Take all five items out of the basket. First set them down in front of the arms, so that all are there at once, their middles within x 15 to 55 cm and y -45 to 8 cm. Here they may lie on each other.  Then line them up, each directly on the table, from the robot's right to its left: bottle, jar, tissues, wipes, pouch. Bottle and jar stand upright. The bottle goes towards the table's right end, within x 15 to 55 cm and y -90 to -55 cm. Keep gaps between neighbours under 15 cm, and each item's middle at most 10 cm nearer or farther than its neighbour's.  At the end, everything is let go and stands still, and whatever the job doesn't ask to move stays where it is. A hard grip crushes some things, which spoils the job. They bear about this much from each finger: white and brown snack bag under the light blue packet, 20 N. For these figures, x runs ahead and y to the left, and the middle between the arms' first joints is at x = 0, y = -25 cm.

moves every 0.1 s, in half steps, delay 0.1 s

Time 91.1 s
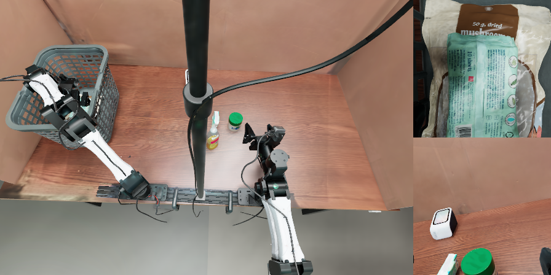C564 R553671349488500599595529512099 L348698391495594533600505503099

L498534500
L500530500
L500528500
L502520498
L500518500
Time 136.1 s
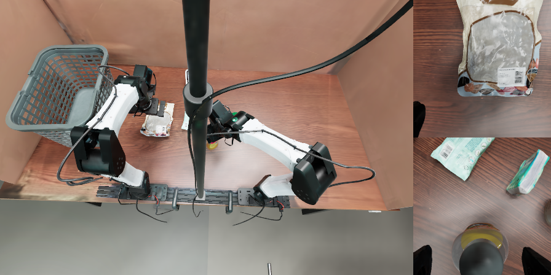C564 R507687350478588543588499547071 L439683369489596526599512497099

R500500500502500500494
R502500500500500500488
R502498500500500500488
R500498500500500500488
R500498500500500500488
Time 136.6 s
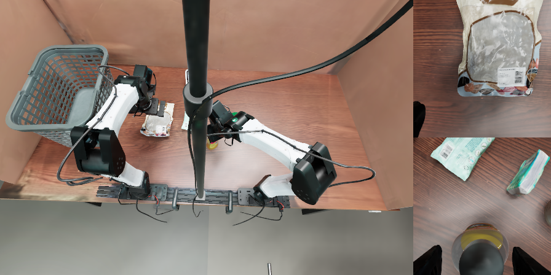C564 R507687351478587543588499547053 L439683369489596526599512497099

R500498500500500500488
R500498500500500500488
R500498500500500500488
R500498500500500500488
R500498500500500500488
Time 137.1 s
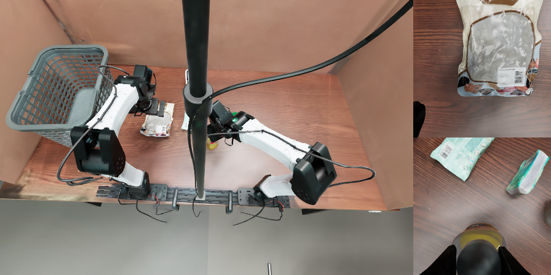C564 R507687351478587543588498547032 L439683369489596526599512497099

R500498500500500500488
R500498500500500500494
R500498500500500502494
R500498500500500502494
R498498500500500500504
